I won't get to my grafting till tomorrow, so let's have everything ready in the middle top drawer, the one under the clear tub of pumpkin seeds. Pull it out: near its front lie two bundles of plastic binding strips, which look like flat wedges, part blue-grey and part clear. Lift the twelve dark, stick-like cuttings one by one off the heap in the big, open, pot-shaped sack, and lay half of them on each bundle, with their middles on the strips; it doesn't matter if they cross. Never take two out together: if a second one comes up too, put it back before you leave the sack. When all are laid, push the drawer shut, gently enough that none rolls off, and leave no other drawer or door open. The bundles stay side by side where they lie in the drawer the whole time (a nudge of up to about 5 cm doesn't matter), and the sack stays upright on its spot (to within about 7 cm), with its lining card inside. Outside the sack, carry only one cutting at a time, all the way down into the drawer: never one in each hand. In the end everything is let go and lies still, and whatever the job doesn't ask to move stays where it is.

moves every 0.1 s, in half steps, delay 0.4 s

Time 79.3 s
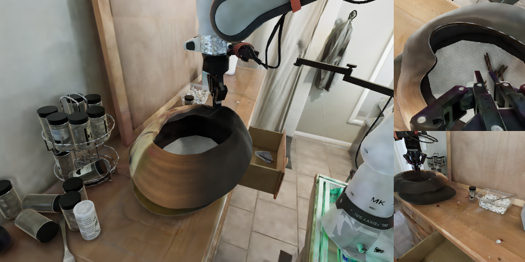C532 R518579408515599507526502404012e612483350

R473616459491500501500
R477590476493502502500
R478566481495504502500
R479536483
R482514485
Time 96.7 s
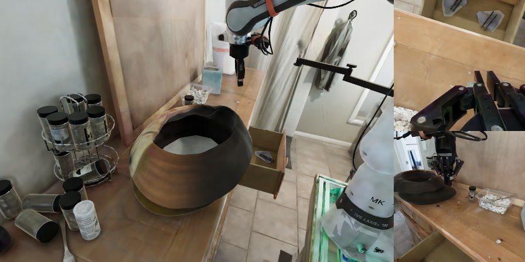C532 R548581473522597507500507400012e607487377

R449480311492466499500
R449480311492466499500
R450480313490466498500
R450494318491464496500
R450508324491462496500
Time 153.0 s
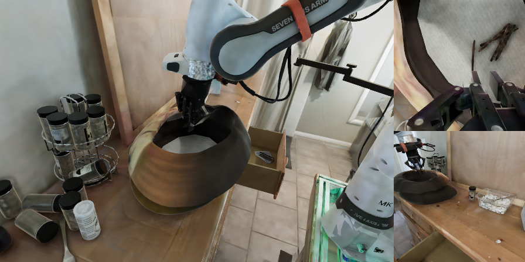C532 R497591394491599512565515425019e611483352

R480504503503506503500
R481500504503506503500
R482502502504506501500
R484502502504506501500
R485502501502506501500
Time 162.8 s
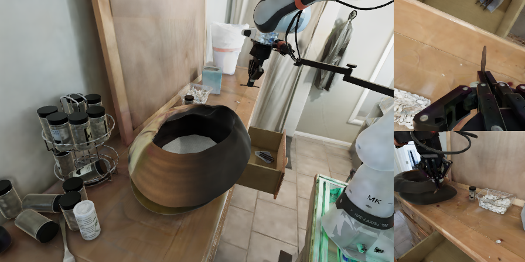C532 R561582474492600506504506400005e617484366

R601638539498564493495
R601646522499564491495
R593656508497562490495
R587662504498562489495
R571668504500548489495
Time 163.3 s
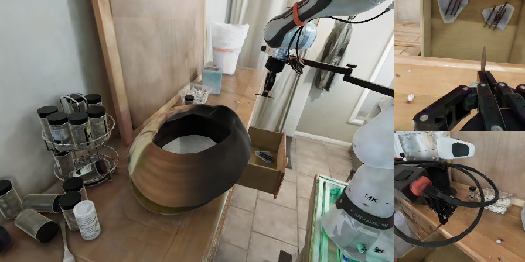C532 R584600489494600501473499404005e616487381

R560674506504532491495
R544680508505518493495
R532684510504512495495
R519686512506508496495
R509686516505506498495
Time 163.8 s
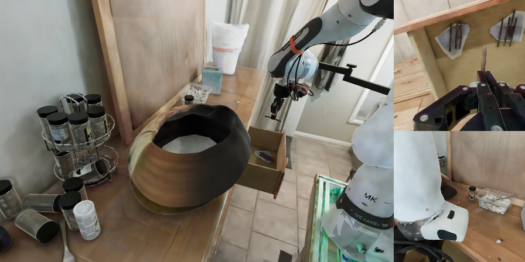C532 R600630489497600497442496419005e616494395

R498668523505504498495
R492652527506504500495
R491620529506502500495
R493594529506502500495
R494564528506502500495
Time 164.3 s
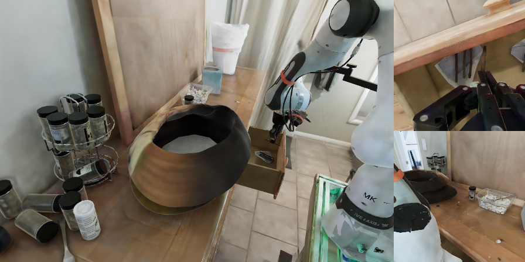C532 R606663486500600497438498422005e614509413

R494544526506502502495
R493524523507502503495
R494512521507502503495
R495504519506500500495
R495502518506500500495
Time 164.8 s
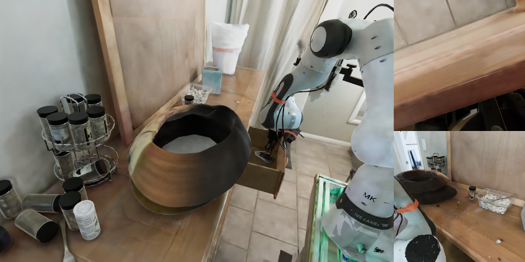C532 R606684487501600496437498422005e612524424

R494500515
R495502513
R496502509
R497502507
R499502504
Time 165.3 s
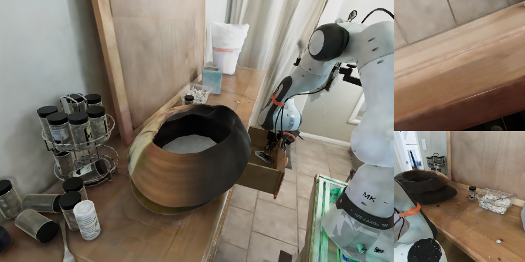C532 R606686488500600497437498423005e612526425

hold
hold
hold
hold
R500500500500500500514
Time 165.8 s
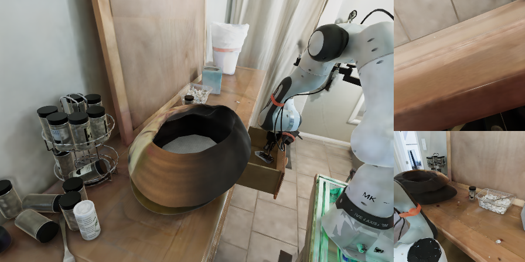C532 R605686490500600499437499422005e612527426

R500500500500500500508
R500500500500500500506
hold
hold
hold
hold
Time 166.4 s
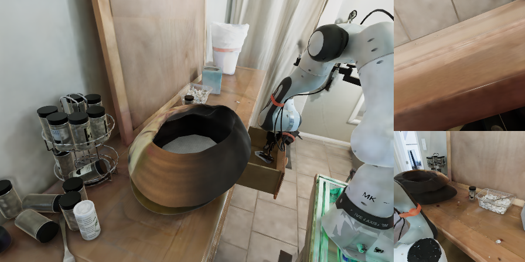C532 R605686490500600500437500422013e612527426

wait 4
R500474500
R500450500
R501400498
R500356494
R503318482
R505294470494500498500
R506286464493500497500
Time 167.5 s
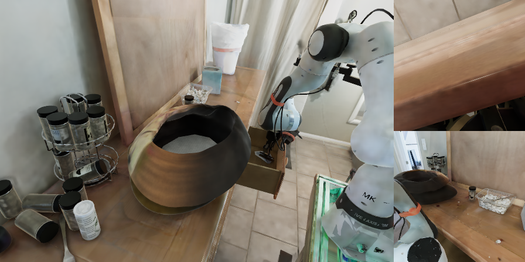C532 R605684491500600501437500422012e612525424

R504288457493500497500
R491294456493502497500
R484302457493502497500
R466312461491498495500
R454320465492492493500
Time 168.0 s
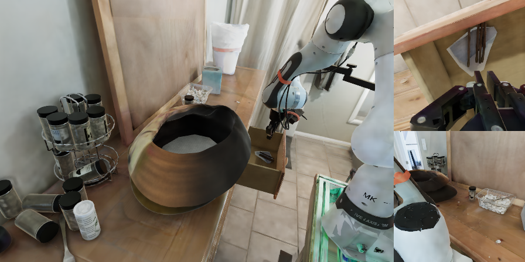C532 R604655495498600503437501422012e613508412

R435332473491486490500
R421340482492482488500
R406352483492480488505
R395362483492480488505
R389376466492480488505
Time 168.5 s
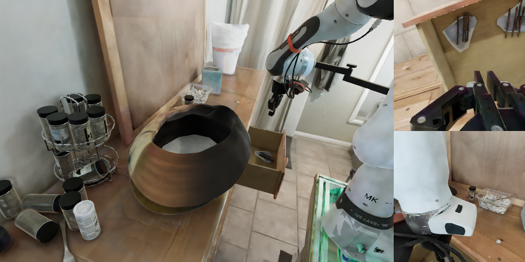C532 R596621494498600501440500420012e615493393

R387386450492480486500
R388402422494480489500
R392414402495482492500
R402432381496484494500
R412446363498486495500
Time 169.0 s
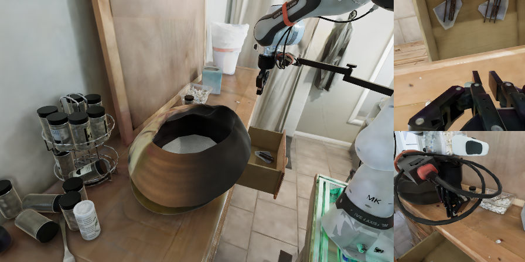C532 R574595492502600499453500412018e612489384

R422462347500488496500
R429474335500490496500
R434482327499490497500
R437484325498490499500
R438486328498490499500
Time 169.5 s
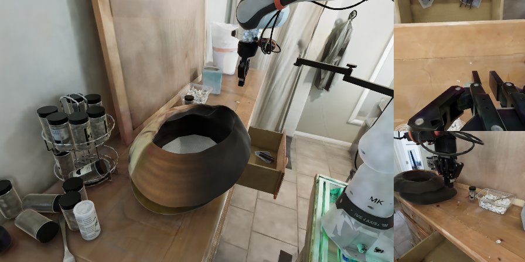C532 R548582475503600498466499406018e610487376

R437486332500490500500
R435488335502490501500
R434488337502490501500
R433490341501490503500
R430490344501490503500
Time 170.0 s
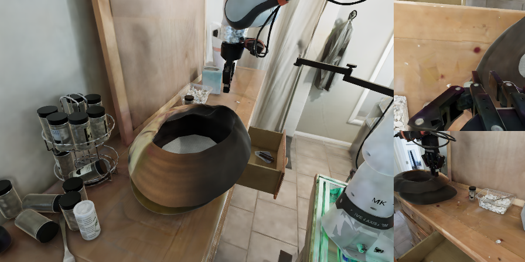C532 R530579446503600498476499403018e611484364

R429508350501488503500
R429526357503488503500
R446570385501494503500
R459606411
R480620447
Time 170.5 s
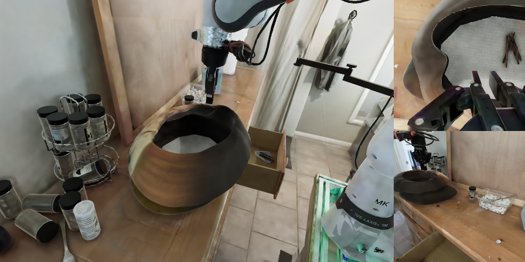C532 R512577415501600498486499401018e612483355

R492622476
R500596494
R504570501
R505538504
R507516503505502498500
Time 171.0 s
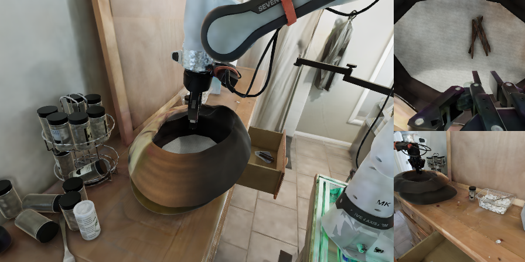C532 R501590395499600499492499400018e609484355

R507504503505502498500
R509500504507502498500
R509500504505502498500
R511502504505502498500
R512502502
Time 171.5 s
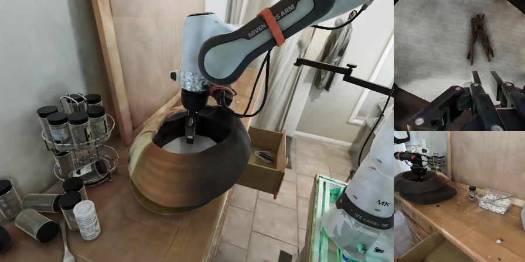C532 R500601394499600497491497400018e604485360

R510500502
R508500501
R506496500
R504496500
R502496501
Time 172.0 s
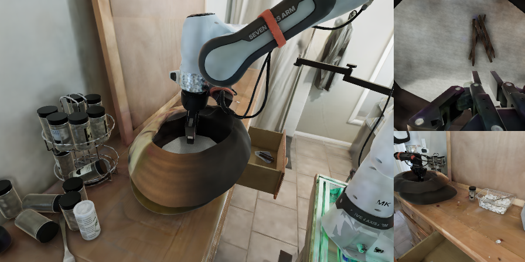C532 R500601395500600498491498400018e604485360

hold
hold
hold
hold
hold
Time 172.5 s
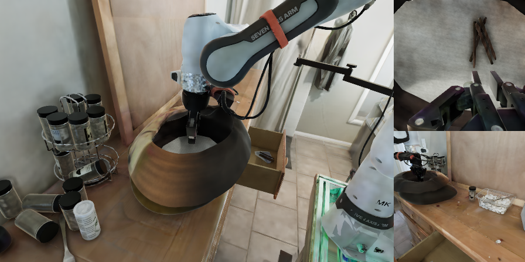C532 R501601395500600499491499400018e605484359

R500528500
R500554500
R500576500
R498590499
R494584498
R492574499
R489558500
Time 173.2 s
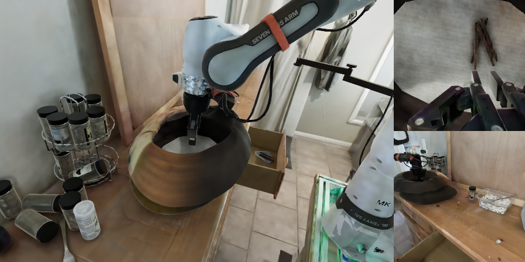C532 R502604395499600500491500400018e604485360

R489546500
R490538503
R492534503
R494530504
R494528504
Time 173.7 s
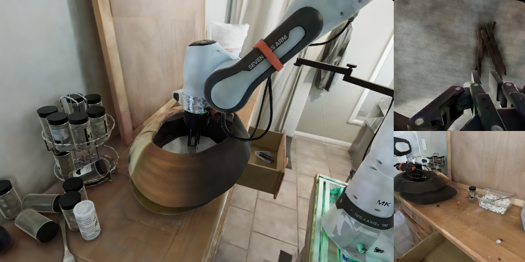C532 R502616394500600500491500400018e600486365

R494522504
R496518505
R496514505
R495510507
R495510507501502498481
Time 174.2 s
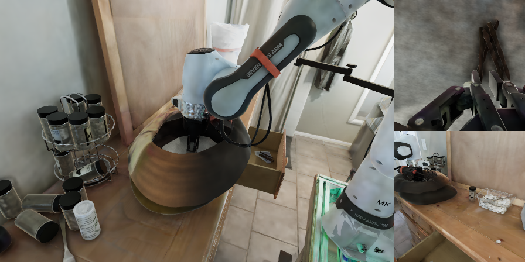C532 R502621394500600500491500400018e597488368

R495510507501502498481
R496508505498502499485
R495506502498502499495
R493506502
R494506500
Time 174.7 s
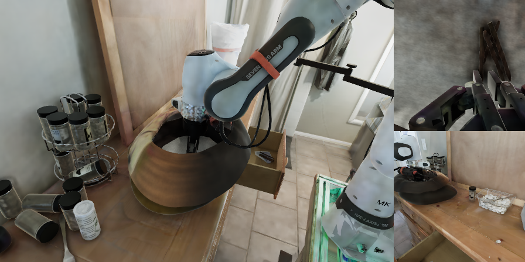C532 R502622394500600500491500400010e597488368

R494506500
R494506498
R496506499
R496506499
R496486499
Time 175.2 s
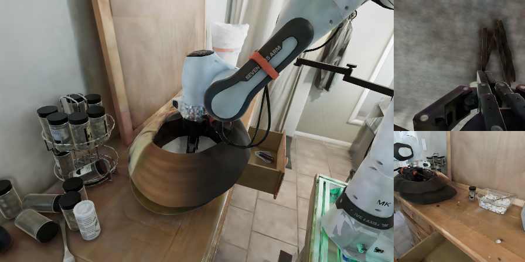C532 R502622395500600500490500401004e597488369

R496466499
R499442497
R504420495
R511384494
R516354491
R520358488499494497496
R521376485499494497496
R524418483499494497496
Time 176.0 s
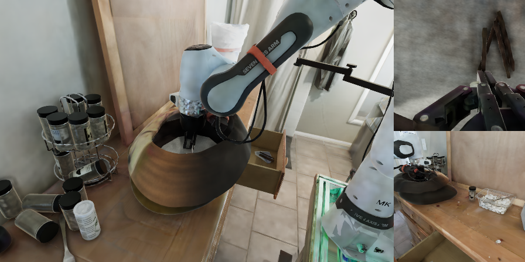C532 R499617396499600500488500401004e598488367

R524454482497494497496
R524478483495494496496
R522486483495494496496
R521488485495494496496
R521488485495494496496
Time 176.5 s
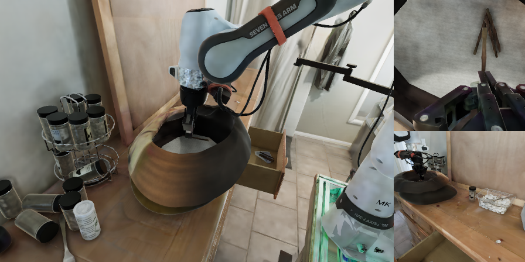C532 R499598397498600501487501401004e605485360

R518486488497494497496
R513486494
R510490497
R506496500
R504502501
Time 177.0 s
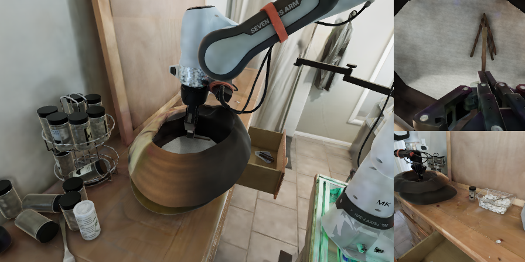C532 R500597395500600499489499401004e605484358

R504506501
R502506501
R497504501
R496502500
R496500500
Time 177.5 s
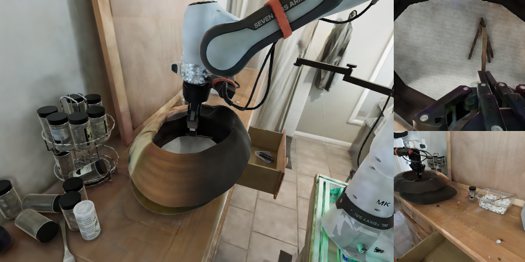C532 R501595395500600499490499400004e607484357

R496500500
R496500500
R496500500
R496500500
R497474503
R500448506
R514404525
R536370540
R571378577500508500496
R597402604499516502496
R619448623497520503496
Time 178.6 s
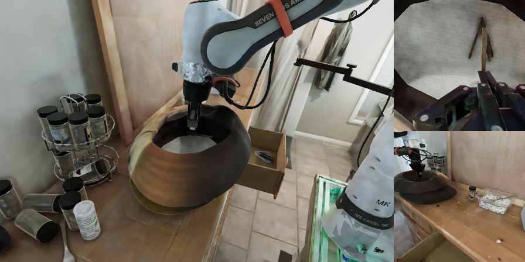C532 R501593395500600499490499400004e608484355

R629486632497520503496
R634512631495520502496
R633522629494518504496
R627524626496518505496
R622522629497518507496
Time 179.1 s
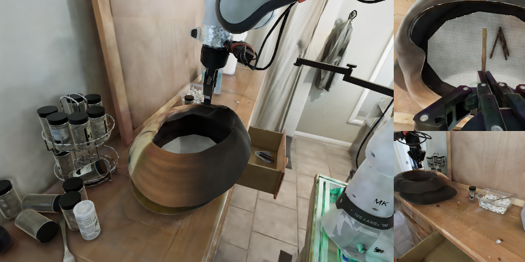C532 R514575412497600501483500401004e616483349

R621532626499520508496
R619542623499520508496
R617566612500522506496
R616586605498522506496
R611614586499526502496
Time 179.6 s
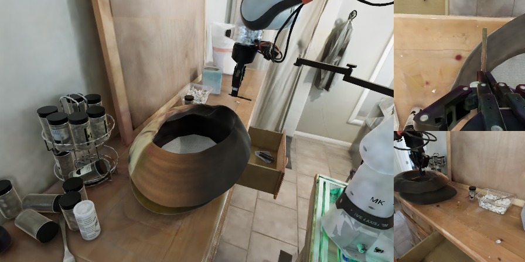C532 R539578438495600498470497405004e619483350

R606634569501528498496
R596654546500528494496
R591666526501526492496
R580676516502526490496
R572680508502528488496
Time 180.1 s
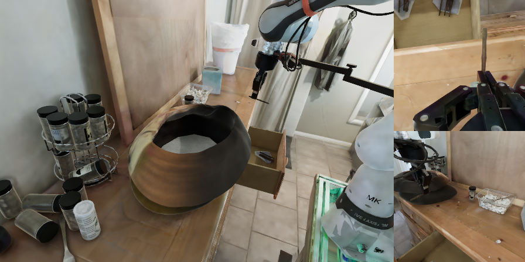C532 R563590458491600499456496410004e619483357

R557686507502524490496
R547690505501518492496
R536696507500512496496
R526700510500508496496
R515702510
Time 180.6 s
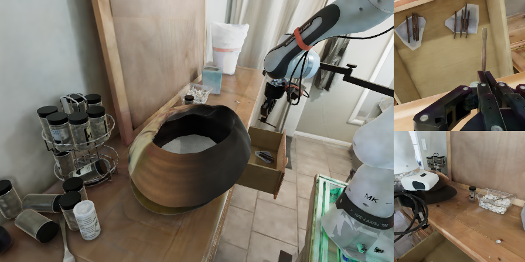C532 R579619462494600501442498419004e616485371

R508704512
R499690514
R495674518
R493642519
R493616519
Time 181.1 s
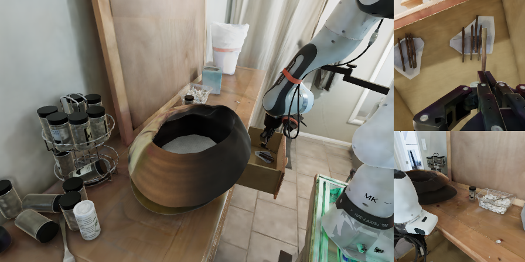C532 R586652461496600502437499422004e612495395

R495586518
R497564514
R498542512
R498528510
R499518508
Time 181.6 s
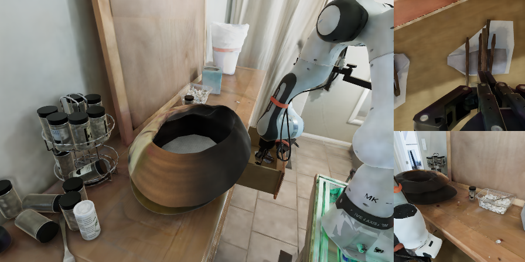C532 R586678461496600501437498423004e607512415

R502514507
R502514505
R503514503
R501514503
R500512500
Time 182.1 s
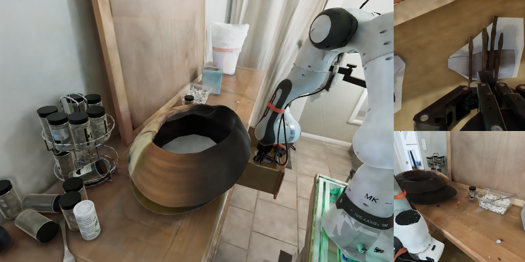C532 R585683462496600501437498423004e605518419

R500508500
hold
hold
hold
hold
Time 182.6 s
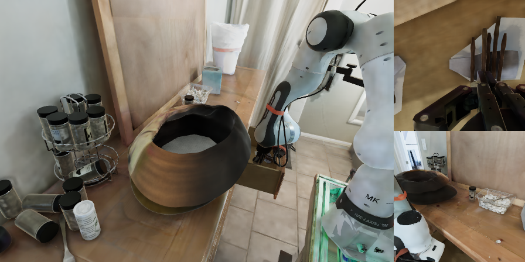C532 R585684462497600502437500423004e603519419

hold
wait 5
R498498499499500502514
R498498499499500502508
R500498500499500502507
R498498499
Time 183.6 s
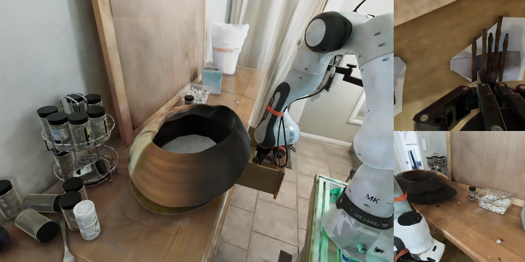C532 R585685463498600502436500423004e603519419

R498498499
hold
hold
hold
hold
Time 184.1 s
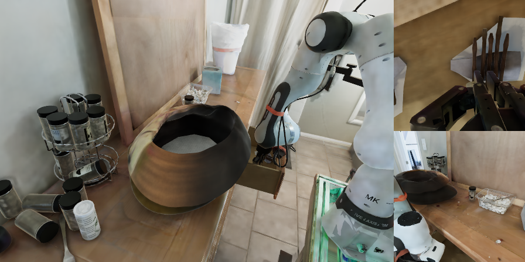C532 R586685463498600502436500423012e603519419

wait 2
R503472499
R503446499
R501396496
R504356491
R506320485
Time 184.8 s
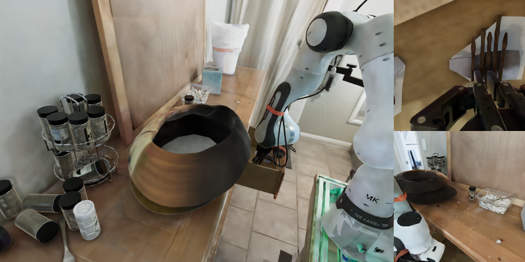C532 R585685463497600502436499423012e604518419

R508300479
R505294476
R500294472
R486300471
R472306472
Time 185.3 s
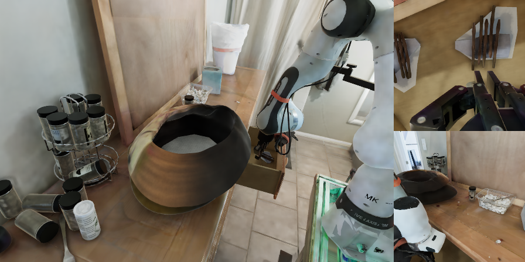C532 R584666466496600504436500423012e608506408

R454314474493496497500
R438322478488494491500
R412332483485492488500
R393340493484492485500
R377356485486492482505
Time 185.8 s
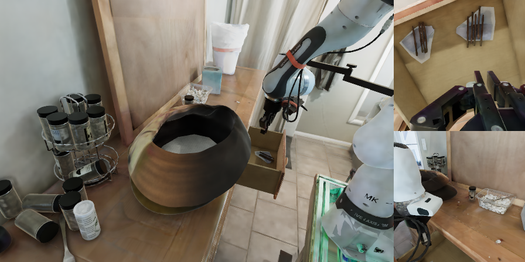C532 R583630466498600503437501422012e614488381

R368368477484492481505
R362390453487492484505
R356404435489492489500
R359428411491492495500
R361446393494492498500
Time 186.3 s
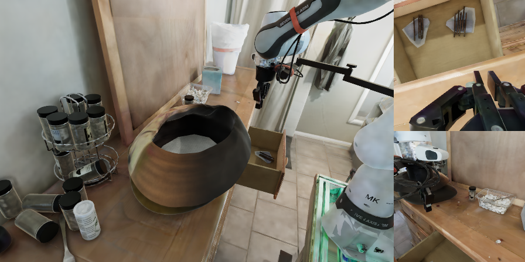C532 R568598462506600497444501417016e615484366

R367464371495492502500
R374472355494494504500
R381478342496494505500
R387480338496494505500
R391484333496494505500
